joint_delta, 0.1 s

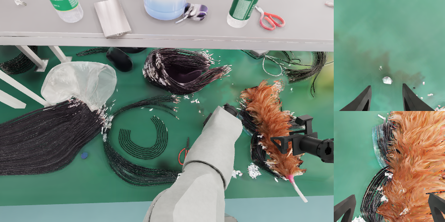R joints -39 -54 68 100 -91 -33 -38, 589 -215 168, 52 11 -85, 21 -98 0, 89. L joints 64 13 -105 -46 82 54 1, 670 34 37, 6 -4 -100, -64 -77 -1, 38. Torso joints -162. Base. Camera 450 295 758, 41 -5 -91, -4 -100 4

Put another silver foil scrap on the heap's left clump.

R500500500500500500500501 L499492492516492500520501 B500500500
